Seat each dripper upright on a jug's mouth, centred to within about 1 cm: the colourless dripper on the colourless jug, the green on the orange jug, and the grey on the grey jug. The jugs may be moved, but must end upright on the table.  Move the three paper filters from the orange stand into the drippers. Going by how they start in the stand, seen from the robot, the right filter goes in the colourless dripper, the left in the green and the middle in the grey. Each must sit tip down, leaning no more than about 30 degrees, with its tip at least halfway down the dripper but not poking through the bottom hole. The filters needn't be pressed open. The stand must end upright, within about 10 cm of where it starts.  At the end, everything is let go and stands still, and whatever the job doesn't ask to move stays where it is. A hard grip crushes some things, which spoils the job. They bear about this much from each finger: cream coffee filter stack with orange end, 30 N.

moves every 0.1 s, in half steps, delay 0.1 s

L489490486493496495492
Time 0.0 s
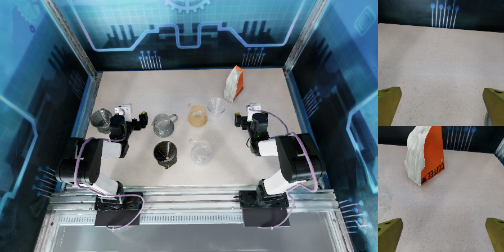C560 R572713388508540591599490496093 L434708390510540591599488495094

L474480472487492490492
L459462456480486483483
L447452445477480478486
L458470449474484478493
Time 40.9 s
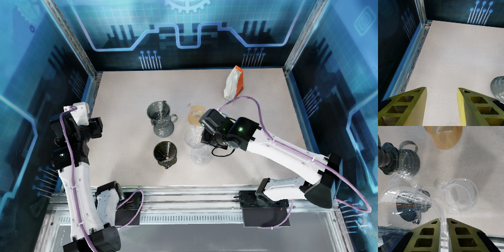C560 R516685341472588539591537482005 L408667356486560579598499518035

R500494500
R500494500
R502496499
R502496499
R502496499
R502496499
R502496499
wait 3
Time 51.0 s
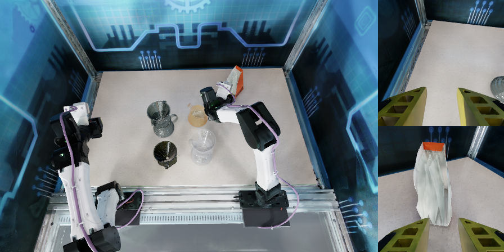C560 R549710415557533575581489443032 L408667356486560579598499518035

hold
hold
hold
R509510514500500500486
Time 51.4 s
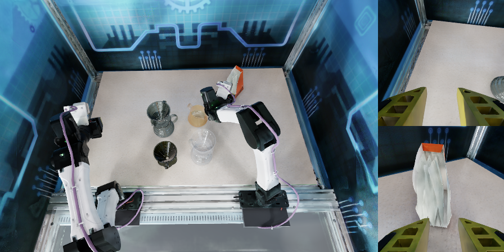C560 R550710415558533575581488443032 L408667356486560579598499518035

R518520524500502500486
R518520522498500501492
R516518523500500503490
R511512522500496503491
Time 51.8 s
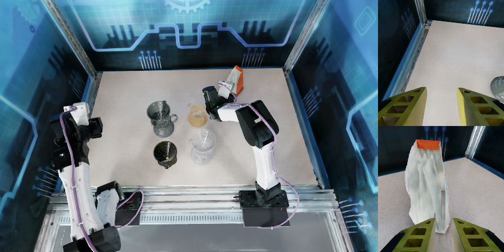C560 R553712418560532573579487440016 L408667356486560579598499518035

R503514526501496504500
R504516523500494503500
R499514521498494504500
R498510520499492506500
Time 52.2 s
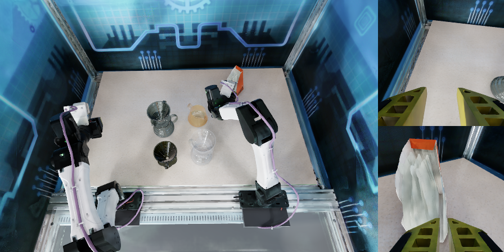C560 R556714421562531572578487439008 L408667356486560579598499518035

R497508521499492506500
R497510521499492506500
R495512519499492506500
R492512515498492504500
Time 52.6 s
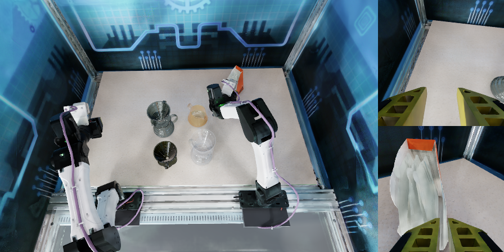C560 R558715423562531572578488438008 L408667356486560579598499518035

R489508509498492504500
R488506507498492504500
R488504507499492506500
R487504506499492506500
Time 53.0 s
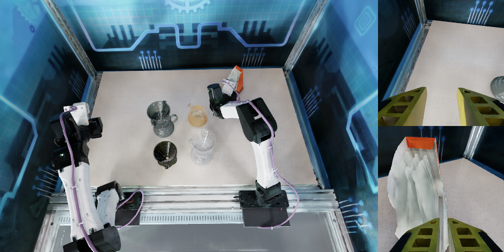C560 R558715424562531572578487439008 L408667356486560579598499518035

R487504506499492506500
R489504506498494504500
R493502504
R496502501
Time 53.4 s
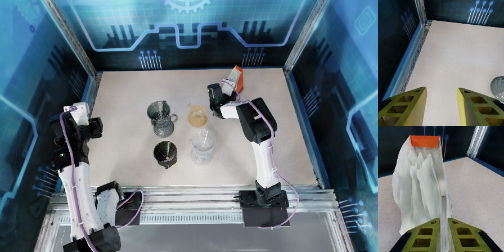C560 R557716424560532574580488441008 L408667356486560579598499518035

hold
hold
hold
R504504502
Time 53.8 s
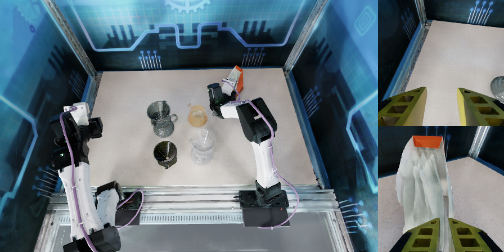C560 R557716425559533574580489441008 L408667356486560579598499518035

R508506506
R510508510
R515508511
R512506508
R506502508
R502500506
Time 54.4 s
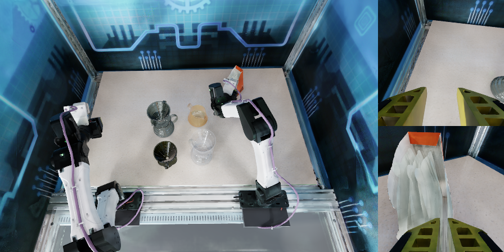C560 R559717426559534573580489441008 L408667356486560579598499518035

R499500506
hold
hold
hold
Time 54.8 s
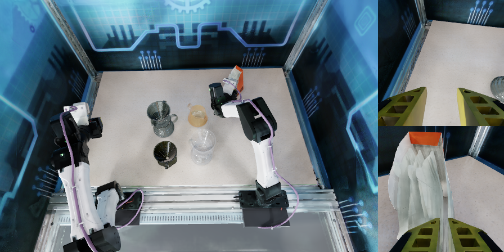C560 R558717426559534574580488441008 L408667356486560579598499518035

hold
hold
hold
hold
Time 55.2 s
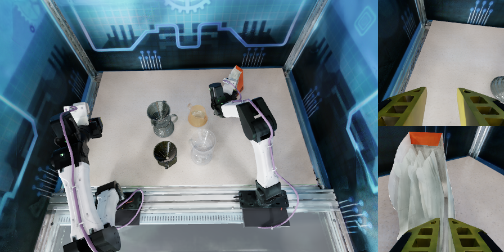C560 R558717426559533574580488441008 L408667356486560579598499518035

hold
hold
R500500500500500500492
R502500499500500500492
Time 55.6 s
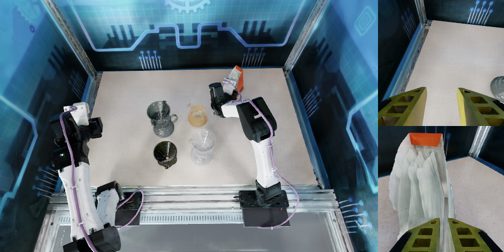C560 R558717426559533574580489441004 L408667356486560579598499518035

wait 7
R491484489
R481466480
R471436472
R468404464500500500500
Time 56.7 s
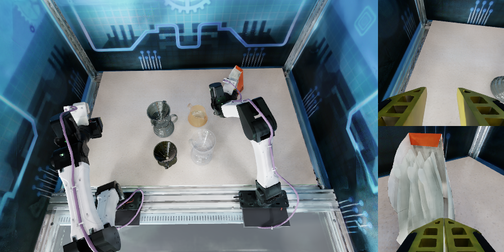C560 R558717426559533574580488441000 L408667356486560579598499518035

R461364459
R464334460507504502500
R482362468507506502500
R487374456503506500500
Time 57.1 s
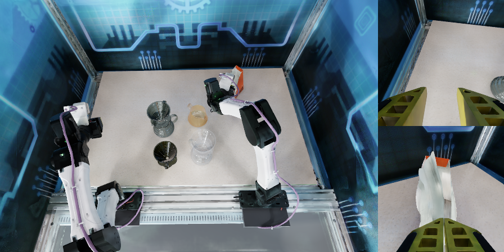C560 R551702424556534576582489444000 L408667356486560579598499518035

R486384442496504498500
R478400420489498499500
R473406405490492503500
R479420396487488506500
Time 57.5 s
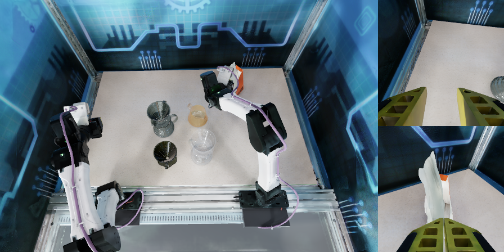C560 R547689418554536576584489447000 L408667356486560579598499518035

R484440393484486506500
R483462392478482505500
R479474390475480505500
R478474389474480506500
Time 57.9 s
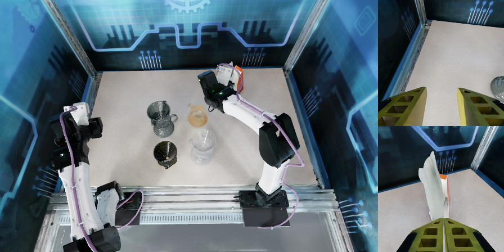C560 R542678406546541579588490454000 L408667356486560579598499518035

R481470389475480508500
R482468388477480506500
R485468388477480506500
R485466388477480506500
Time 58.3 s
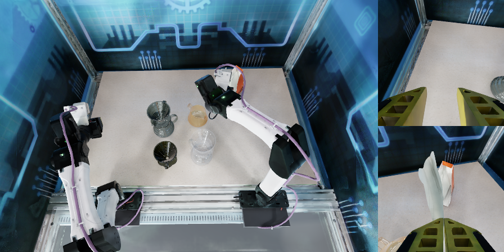C560 R537673393534550580593490466000 L408667356486560579598499518035

R486464389477482506500
R486458392478482508500
R488452391479482509500
R491452388479482509500
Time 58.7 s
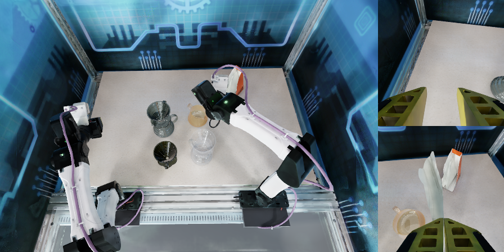C560 R531669380523559577597490478000 L408667356486560579598499518035

R504464414485490507500
R505466415484490506500
R504466411484488506500
R495458397482484507500
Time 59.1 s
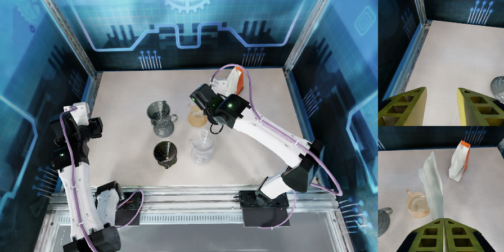C560 R527664370515565575599492487000 L408667356486560579598499518035

R505462415487488506500
R511462416487490506500
R513464412484488506500
R504458398481484505500
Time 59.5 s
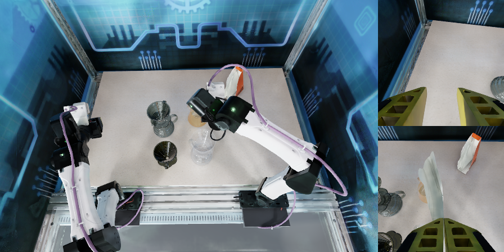C560 R523660360506570571600495497000 L408667356486560579598499518035

R512466417485490504500
R516476419485490504500
R520488421483492501500
R514486416484488503500
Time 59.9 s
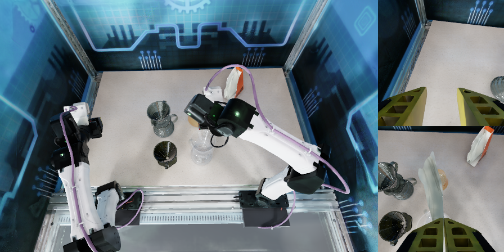C560 R518656350497574567600499506000 L408667356486560579598499518035

R516480422487490506500
R523484440488494505500
R529490450490496503500
R530494457491498502500
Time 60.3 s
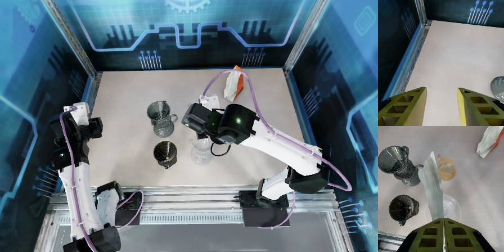C560 R515656341491578562599502513000 L408667356486560579598499518035

R528496459493498501500
R528500461493498501500
R529502463493498501500
R530504465494498499500
